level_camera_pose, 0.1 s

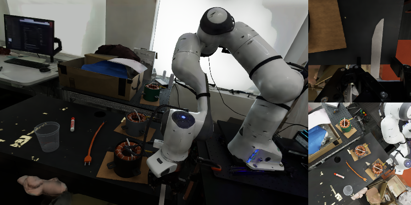R 126 558 363, 1 100 0, 98 -1 -18, 61. Camera 572, 7 44 90, 99 -16 0
R531640341501600500598499482061

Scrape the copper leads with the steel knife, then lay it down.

R532637341501600500598499482060
